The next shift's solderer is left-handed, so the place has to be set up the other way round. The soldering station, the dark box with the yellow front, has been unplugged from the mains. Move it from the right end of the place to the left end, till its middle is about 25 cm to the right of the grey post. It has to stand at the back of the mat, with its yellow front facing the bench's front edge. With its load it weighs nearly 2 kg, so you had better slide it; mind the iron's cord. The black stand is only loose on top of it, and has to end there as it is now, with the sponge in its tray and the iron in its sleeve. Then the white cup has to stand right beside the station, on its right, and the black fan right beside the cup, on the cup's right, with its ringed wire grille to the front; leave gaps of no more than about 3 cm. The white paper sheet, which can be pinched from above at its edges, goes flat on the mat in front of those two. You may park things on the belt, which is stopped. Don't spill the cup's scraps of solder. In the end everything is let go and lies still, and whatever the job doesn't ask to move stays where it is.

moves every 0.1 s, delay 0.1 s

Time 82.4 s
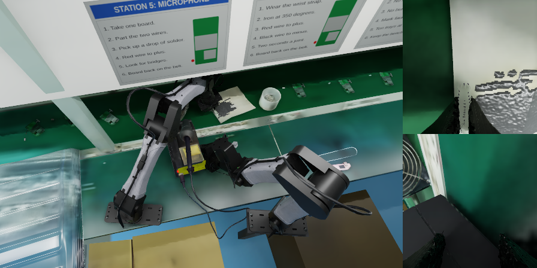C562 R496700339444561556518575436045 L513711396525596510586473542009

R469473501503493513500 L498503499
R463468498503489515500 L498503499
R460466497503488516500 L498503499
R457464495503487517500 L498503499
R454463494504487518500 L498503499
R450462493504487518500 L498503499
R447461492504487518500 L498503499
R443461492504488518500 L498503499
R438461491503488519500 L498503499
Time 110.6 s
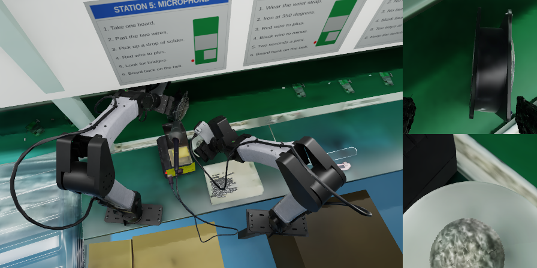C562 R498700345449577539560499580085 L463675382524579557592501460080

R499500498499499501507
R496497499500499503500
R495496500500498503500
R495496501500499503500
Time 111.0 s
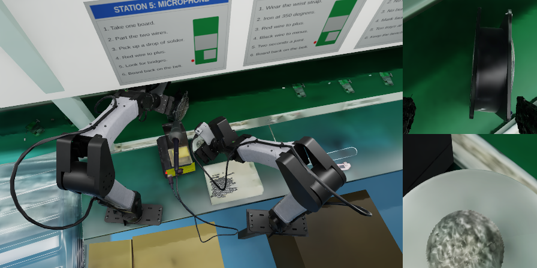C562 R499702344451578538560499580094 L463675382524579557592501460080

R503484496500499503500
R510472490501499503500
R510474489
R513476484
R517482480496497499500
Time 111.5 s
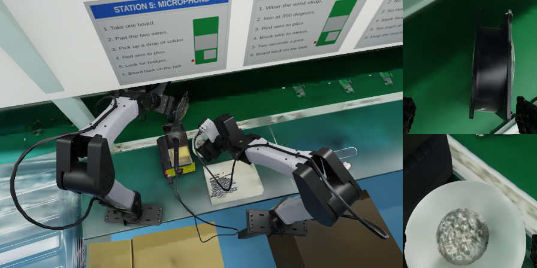C562 R501692343448574542562498579094 L463675382524579557592501460080

R516490481495497498500
R523488484496498498500
R529491485495499497500
R534490486495501497500
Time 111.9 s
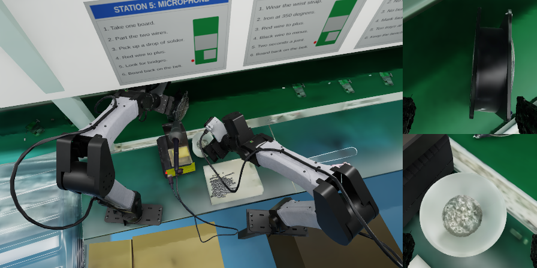C562 R508685341449575542563499578094 L463675382524579557592501460080

R535488486496500497500
R535488484495500497500
R533489485495499497500
R532486486495499497500 L505501500497501501500
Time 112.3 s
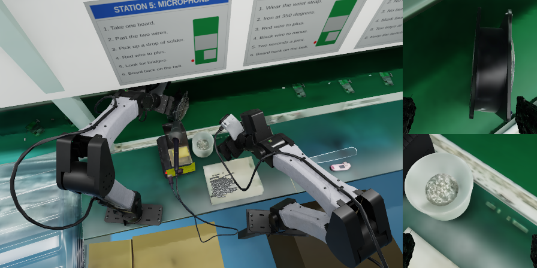C562 R521680339453576545568499573094 L463675382524579557592501460080

R532482488496498498500 L510502500494502502500
R530478491497498499500 L513502501491502503500
R530477494498500499500 L514503504490502504508
R530478494497501499500 L513508503488501505508
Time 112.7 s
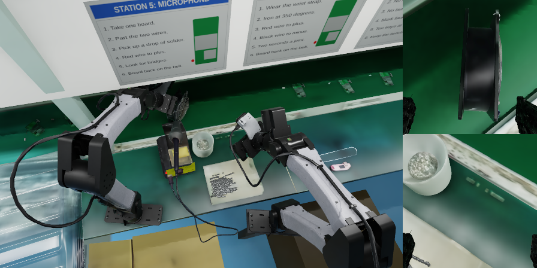C562 R534675337458579545573499569094 L466674382524581554590501457082

R529480495497502499500 L511512500487501505500
R531480497497503500500 L509518503489500504500
R531480498497503500500 L507522506491499503500
R530481499497503500500 L506524508493498502500
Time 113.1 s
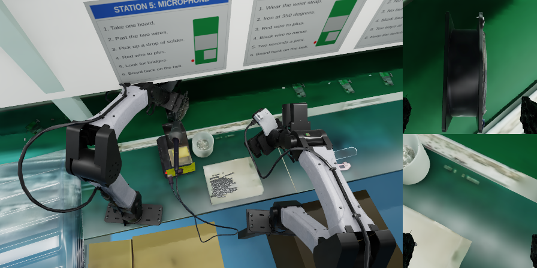C562 R547670337464581547579499561094 L471676383523586546588502453087

R530482501497503500500 L506525511495498501500
R529485501496504500500 L506523515497498500500
R528488502495504500500 L506521518
R516491501496500501500 L505515518
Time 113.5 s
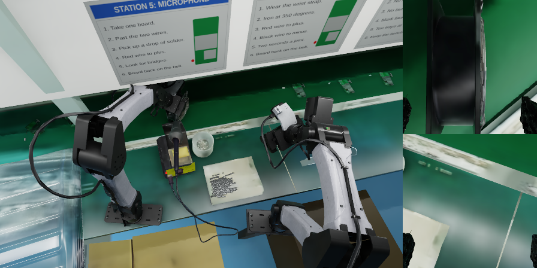C562 R560665338472582550586498551094 L472684383521589540588501453087

R512492502496499502500 L505511518502497499500
R510493502497499502500 L505509517502497499500
R512493503497500502500 L506511516502498499500
R510493503498500502500 L505513515
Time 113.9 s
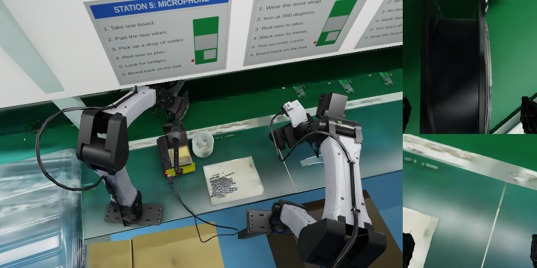C562 R566663338475583550588498547094 L473687385521589541588501453087

R507494503 L504511514
R504494503498498502500 L503511513
R503494504498498502500 L503511512
R503494504498499502500 L503512511
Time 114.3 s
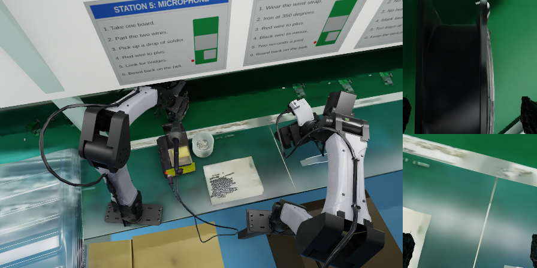C562 R570661339477584550590498544094 L474688387521588542588501453087

R504495504 L503512511
R504496503 L503511510
R501497503499498502500 L503510509
R498498503499497502500 L503509508
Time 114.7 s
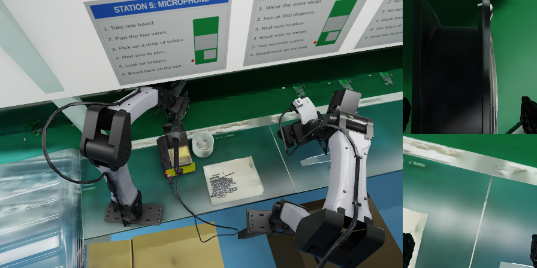C562 R573660339479584550591498542094 L474690388521588542588502453087

R496498503499497502500 L502508508
R496498503499497502500 L502508508
R496498503499497502500 L501506507
R496498503499497502500 L501500506
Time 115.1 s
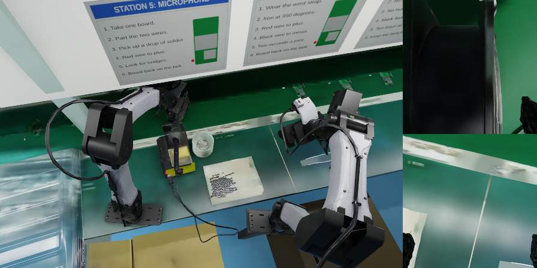C562 R573660339479584550591498542094 L474692388520589541589501454087

R496498503499497502500 L501495506
R497498502499498502500 L501495505
R498499501 L500497502
hold
